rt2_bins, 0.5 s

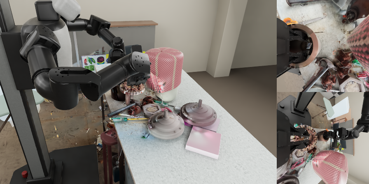R 400 -129 224, 1 76 -65, 100 -1 -1, 12. L 379 136 37, 8 -2 -100, -31 -95 -1, 38. Camera 197 -1088 720, 21 85 -49, 97 -23 2

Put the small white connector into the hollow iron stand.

0 126 164 128 127 128 127 255 122 134 198 127 127 127 150
